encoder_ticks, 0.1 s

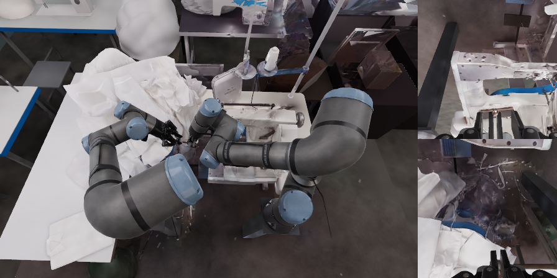R joints -27 -98 -123 -31 99 -205, 318 129 241, -1 34 -94, -100 0 1, 7. L joints -57 -71 -139 -85 57 -50, 319 179 264, 0 -65 -76, 100 0 0, 35. Camera -162 24 1166, 48 1 -88, 3 -100 0
1746,929,647,1699,3174,-289,7,1394,1236,471,1085,2697,1475,35

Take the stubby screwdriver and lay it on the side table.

1746,930,647,1699,3174,-289,0,1367,1217,443,1149,2687,1446,35
